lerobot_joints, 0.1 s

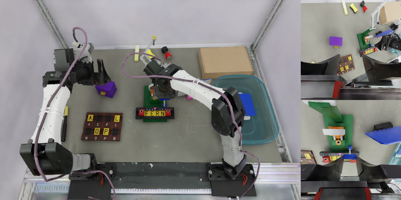R joints 45 115 100 -59 18 41, 326 -24 114, 39 -2 -92, 2 -100 3, 44. L joints 2 76 77 -46 24 1, 342 252 253, 66 -38 -65, -26 -92 28, 81. Camera -167 8 959, 49 4 -87, 1 -100 -4
{"right_j1.pos": 44.8, "right_j2.pos": 114.8, "right_j3.pos": 100.1, "right_j4.pos": -58.6, "right_j5.pos": 18.0, "right_j6.pos": 41.0, "right_grip.pos": 48, "left_j1.pos": 2.4, "left_j2.pos": 75.8, "left_j3.pos": 76.7, "left_j4.pos": -45.8, "left_j5.pos": 24.2, "left_j6.pos": 0.7, "left_grip.pos": 88}

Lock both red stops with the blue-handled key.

{"right_j1.pos": 44.8, "right_j2.pos": 114.8, "right_j3.pos": 98.2, "right_j4.pos": -56.8, "right_j5.pos": 18.1, "right_j6.pos": 41.2, "right_grip.pos": 40, "left_j1.pos": 0.8, "left_j2.pos": 92.2, "left_j3.pos": 95.1, "left_j4.pos": -40.9, "left_j5.pos": 35.5, "left_j6.pos": -25.2, "left_grip.pos": 81}
